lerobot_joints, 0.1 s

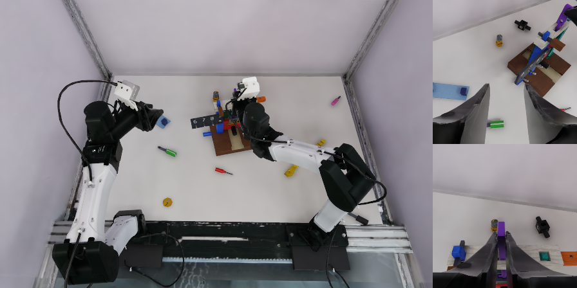R joints 43 96 59 38 30 0, 422 -27 268, 97 22 2, 22 -98 0, 8. L joints 4 54 50 -7 37 1, 319 232 319, 82 -55 -15, -54 -84 11, 36. Camera -185 27 990, 49 1 -87, 1 -100 -1
{"right_j1.pos": 42.6, "right_j2.pos": 95.8, "right_j3.pos": 58.6, "right_j4.pos": 37.8, "right_j5.pos": 30.1, "right_j6.pos": 0.0, "right_grip.pos": 9, "left_j1.pos": 4.1, "left_j2.pos": 54.2, "left_j3.pos": 50.0, "left_j4.pos": -7.4, "left_j5.pos": 37.4, "left_j6.pos": 0.9, "left_grip.pos": 41}

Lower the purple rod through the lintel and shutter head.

{"right_j1.pos": 42.5, "right_j2.pos": 96.0, "right_j3.pos": 58.3, "right_j4.pos": 38.3, "right_j5.pos": 29.9, "right_j6.pos": 0.0, "right_grip.pos": 0, "left_j1.pos": 4.1, "left_j2.pos": 54.2, "left_j3.pos": 50.0, "left_j4.pos": -7.4, "left_j5.pos": 37.4, "left_j6.pos": 0.9, "left_grip.pos": 41}
